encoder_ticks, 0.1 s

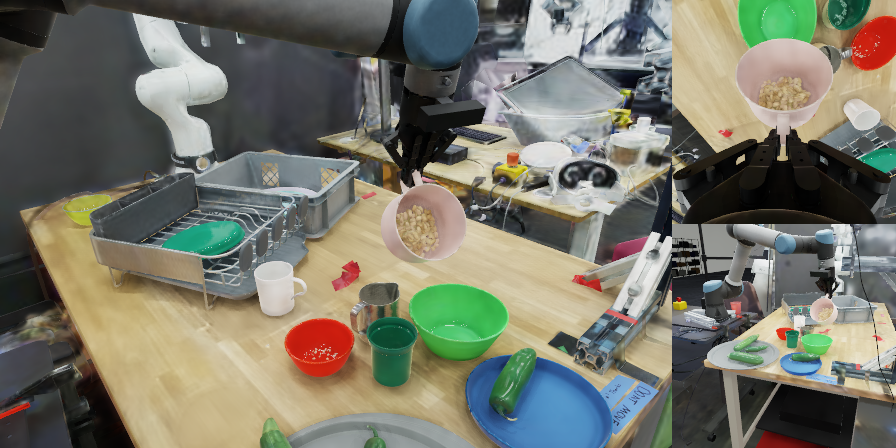R joints -200 -58 72 -103 -73 88, 731 -50 261, 9 29 -95, -95 31 0, 6. Camera 180 -547 521, 55 72 -42, 77 -63 -5
-232,1389,2864,877,1222,3048,6

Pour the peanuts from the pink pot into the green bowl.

-233,1411,2835,884,1227,3040,0
